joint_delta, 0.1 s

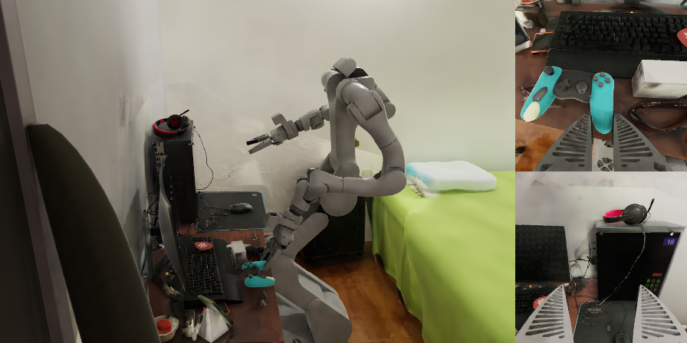R joints -158 -5 12 -168 12 -28 -3, 353 -267 380, 92 -2 -39, -1 -100 3, 119. L joints 118 10 2 -129 -39 59 37, 344 239 51, 49 9 -87, 16 -99 -1, 34. Camera 549 1780 1007, -11 -93 -34, -99 11 0

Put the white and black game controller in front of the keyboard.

R500500500500500500500499 L489508523538506461502466
